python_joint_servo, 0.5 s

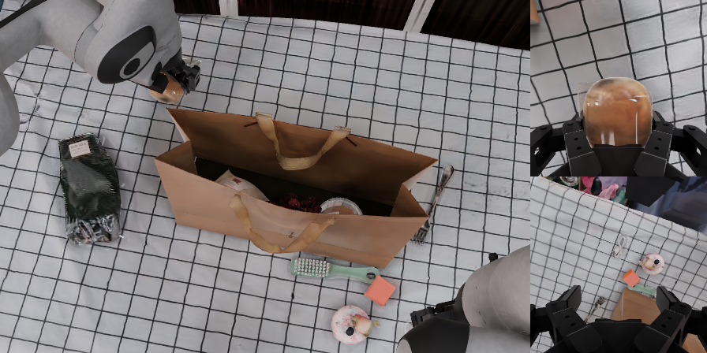R joints 3 -43 -4 -158 -4 116 117, 317 -260 290, 0 0 -100, -33 94 0, 85. L joints -137 -66 121 -86 61 116 120, 703 252 55, 1 0 -100, 24 97 0, 60. Camera 207 -17 1111, 30 5 -95, 17 -99 0
right.servo_j([0.050, -0.743, -0.078, -2.764, -0.061, 2.018, 2.044])
right.gripper.move(0.085)
left.servo_j([-2.387, -1.150, 2.107, -1.497, 1.066, 2.029, 2.093])
left.gripper.move(0.060)

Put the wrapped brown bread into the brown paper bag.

right.servo_j([0.154, -0.653, -0.058, -2.886, -0.047, 2.233, 1.967])
left.servo_j([-2.352, -1.052, 2.030, -1.531, 0.977, 1.925, 2.074])
